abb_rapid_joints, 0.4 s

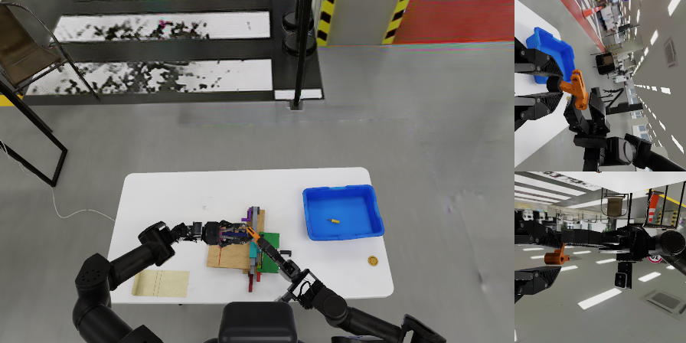R joints -10 -57 59 -124 59 17 -29, 372 -15 282, 66 71 24, -21 -14 97, 27. L joints -65 54 -96 -88 52 -35 -39, 408 25 256, 3 -99 -12, -98 -1 -21, 24. Camera 55 -30 1339, 49 2 -87, 1 -100 -2
T_ROB_R: MoveAbsJ [-10.5,-57.0,59.0,-124.2,59.2,17.2,-28.8], vmax, fine, tool0;
T_ROB_R: g_MoveTo 26.8;
T_ROB_L: MoveAbsJ [-64.9,54.4,-96.0,-88.4,52.0,-35.2,-38.6], vmax, fine, tool0;
T_ROB_L: g_MoveTo 23.6;

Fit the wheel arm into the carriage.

T_ROB_R: MoveAbsJ [-9.4,-58.5,59.1,-124.9,59.1,17.5,-30.3], vmax, fine, tool0;
T_ROB_R: g_MoveTo 27.3;
T_ROB_L: g_MoveTo 0.0;
